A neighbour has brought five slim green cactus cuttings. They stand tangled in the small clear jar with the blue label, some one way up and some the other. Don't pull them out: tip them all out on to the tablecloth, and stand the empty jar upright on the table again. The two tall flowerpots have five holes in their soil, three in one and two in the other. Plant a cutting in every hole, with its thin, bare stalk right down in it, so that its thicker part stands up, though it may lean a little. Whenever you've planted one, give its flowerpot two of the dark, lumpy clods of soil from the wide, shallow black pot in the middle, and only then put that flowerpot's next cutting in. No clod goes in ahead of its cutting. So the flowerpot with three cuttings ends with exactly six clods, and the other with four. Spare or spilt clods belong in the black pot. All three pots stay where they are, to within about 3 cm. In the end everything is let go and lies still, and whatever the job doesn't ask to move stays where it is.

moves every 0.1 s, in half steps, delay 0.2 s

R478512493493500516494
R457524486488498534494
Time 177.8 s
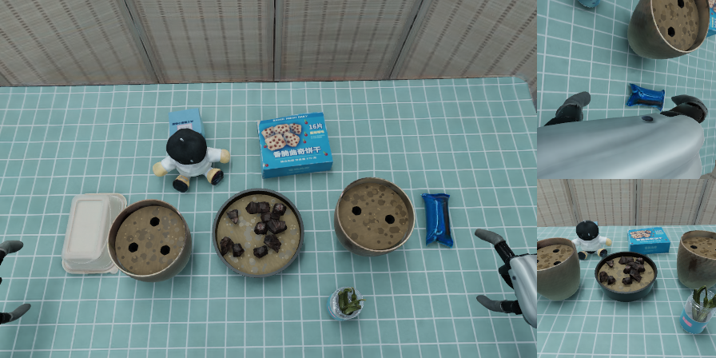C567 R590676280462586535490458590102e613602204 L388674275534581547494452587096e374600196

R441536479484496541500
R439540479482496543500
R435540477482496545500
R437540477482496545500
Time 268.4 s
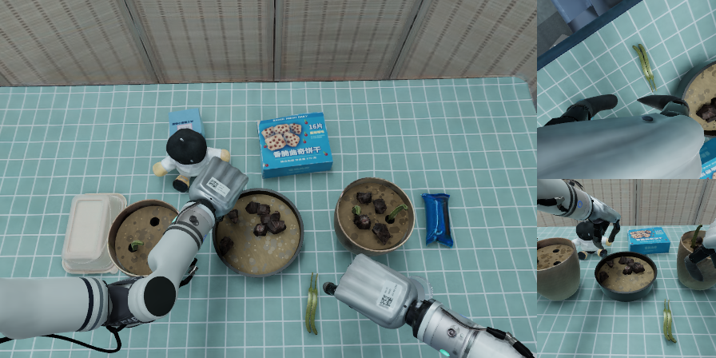C567 R537680266497600496412499548025e595577238 L477692314500600500547500588035e426593256

R512502499 L500512498
hold
hold
hold
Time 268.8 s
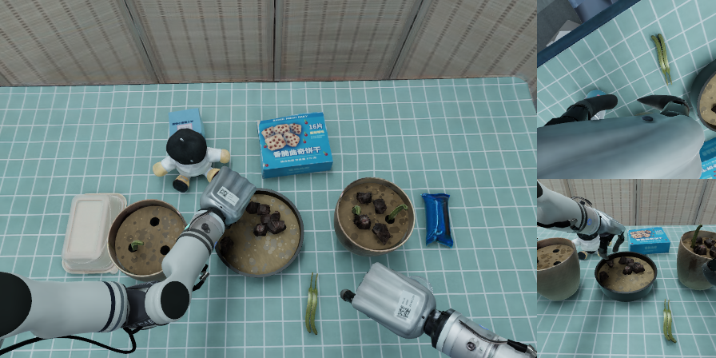C567 R541680265500600500412500547025e598577235 L477696314500600500547500588035e429599256

L500522504
L500542506
L500546498
L500536496
L500524498
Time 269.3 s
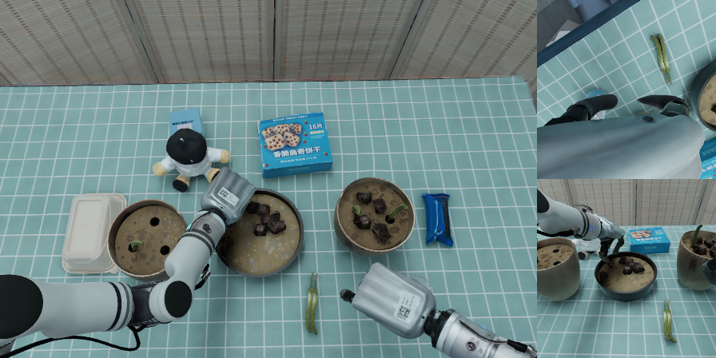C567 R541680265500600500412500547025e598577235 L477702315500600500547500588035e430603256

L500520496
L500516498498502500488
L500516498498502500488
L500510498500500500473
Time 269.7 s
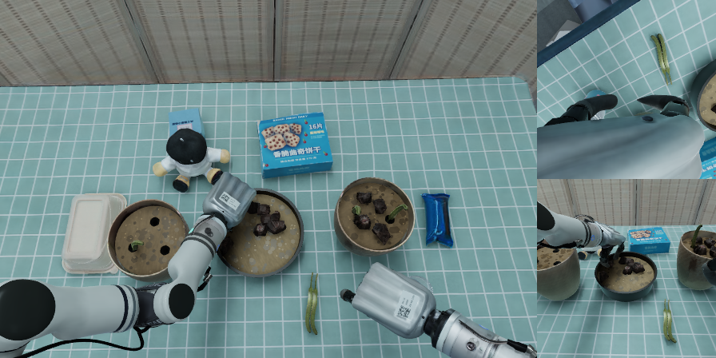C567 R541680265500600500412500547025e598577235 L477706315500600500547500588031e430607256

L502506496500500500480
L500500498500500500495
L500500500500500500495
L500500500500500500495
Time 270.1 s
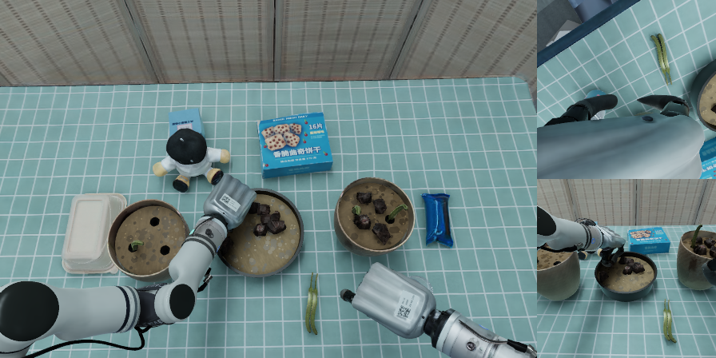C567 R541680265500600500412500547025e598577235 L477707315500600500547500588010e430607255

L496472498
L490442498
L472410499
L458396492
L440396489
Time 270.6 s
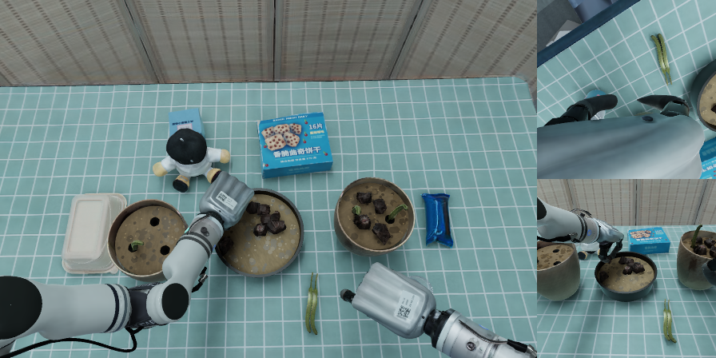C567 R541680265500600500412500547025e598577235 L476700313500600499548501588010e427601256

L435402487
L441428487
L454450488
L478476491
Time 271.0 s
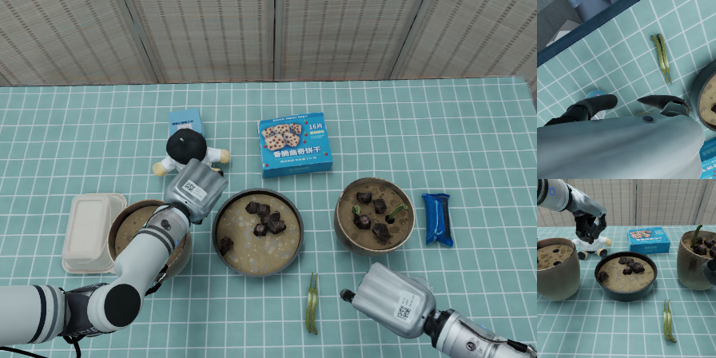C567 R541680265500600500412500547026e598577235 L463679311500600500547500588010e416582252

L494492498
L502500496
hold
hold
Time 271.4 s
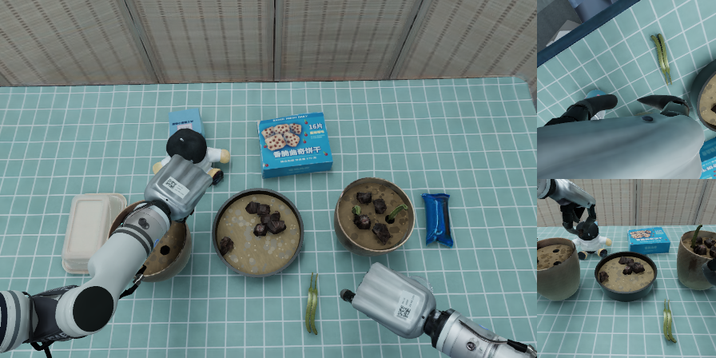C567 R541680265500600500412500547026e598577235 L460676310499600500547500588010e412577249

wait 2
L476488491
L449474484
L441472487
L441476485
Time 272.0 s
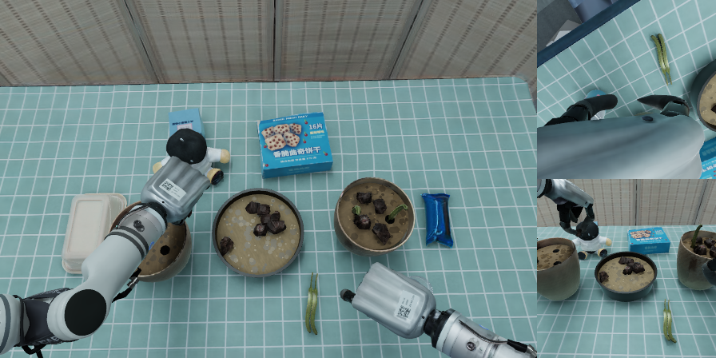C567 R541680265500600500412500547026e598577235 L455674308500600500548500588010e409575246

L439478481
L431480481
L433496481
L431514479
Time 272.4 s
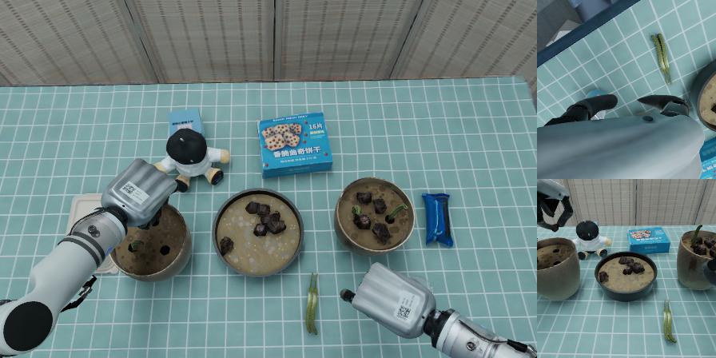C567 R541680265500600500412500547026e598577235 L443669304500600500547500588010e399571238

L447518484
L460534490
L470554493
L478550491
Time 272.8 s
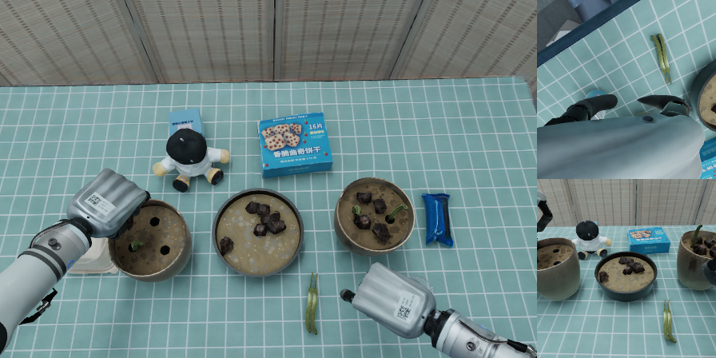C567 R541680265500600500412500547026e598577235 L432672301500600500548500588010e392573232

L488540497
L494538502
L496534500
L498524500
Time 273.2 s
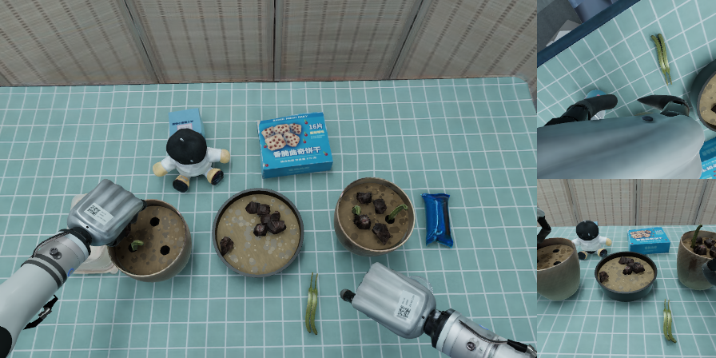C567 R541680265500600500412500547026e598577235 L429681300500600500548500588010e389580232

L498512502500500500526
L498506500500500500526
L498500500500500500516
L498500500500500500505
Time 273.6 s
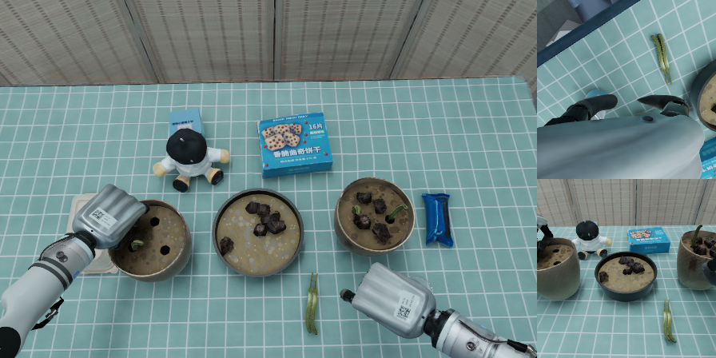C567 R541680265500600500412500547026e598577235 L429685300500600500548500588023e389584233

hold
hold
hold
L500484502
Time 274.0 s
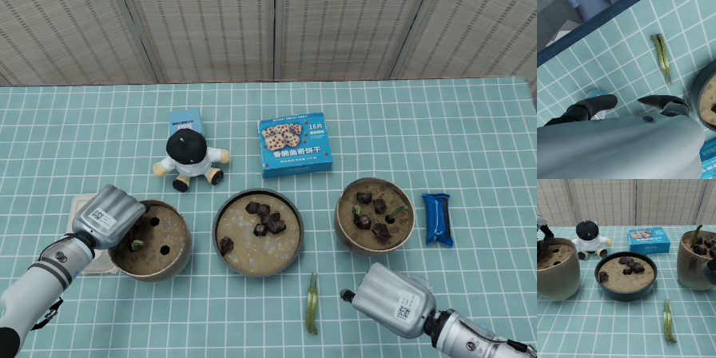C567 R541680265500600500412500547026e598577235 L429685300500600500548500588025e389583232

L500468502
L502444502
L502434500
L502456502
L502486500
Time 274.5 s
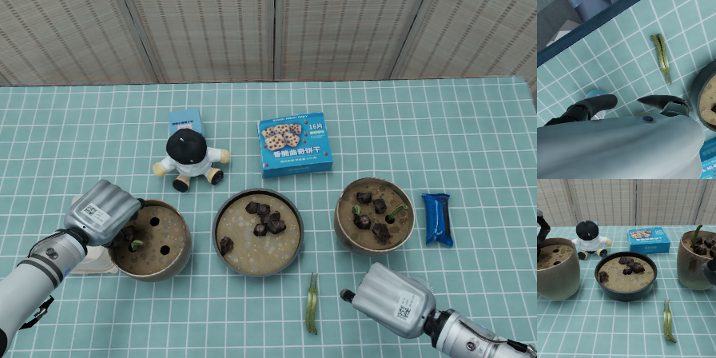C567 R541680265500600500412500547026e598577235 L429676300500600500547500588025e389577231

L504502496
hold
hold
hold
